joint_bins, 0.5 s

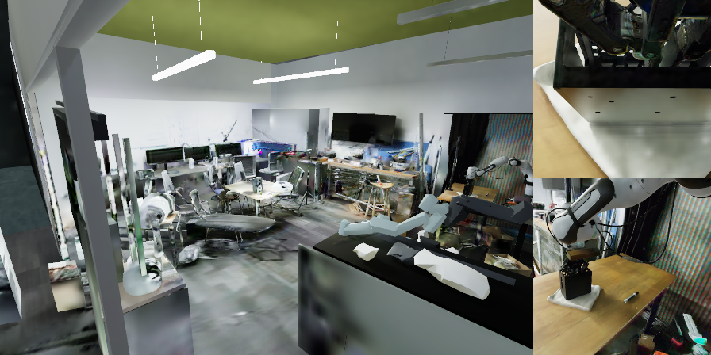R joints 6 31 3 -100 -2 129 16, 647 94 99, -3 0 -100, -13 -99 0, 10. Camera -24 4896 1231, 71 -66 -25, -68 -73 0

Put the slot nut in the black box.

127 128 129 128 128 128 128 0
